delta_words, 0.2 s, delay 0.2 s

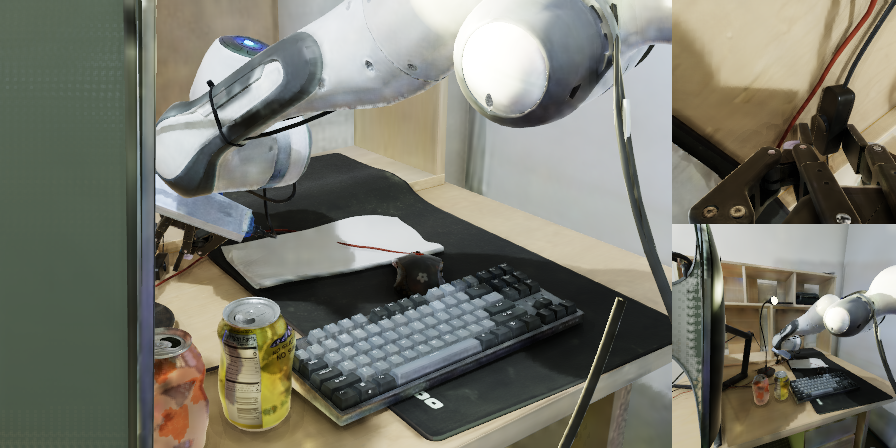R -233 463 1048, -38 88 27, -92 -39 -3, 31. Camera 484, 0 37 93, 100 0 0

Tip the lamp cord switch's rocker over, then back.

R left 5 up 5 near 16 tipnear 4 ccw 2 open 1
